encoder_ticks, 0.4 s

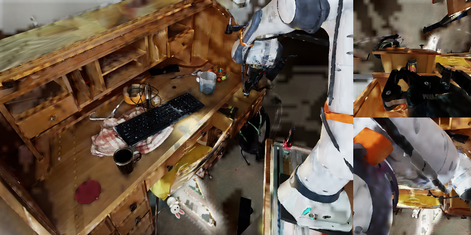R joints -26 23 -37 -131 26 148 -63, 220 -483 70, -1 -2 -100, 35 93 -2, 88. Camera 297 453 750, 22 -68 -70, -95 -32 0
1752,2314,1623,563,2343,3736,1332,88

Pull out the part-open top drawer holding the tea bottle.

1706,2357,1651,618,2376,3712,1304,88
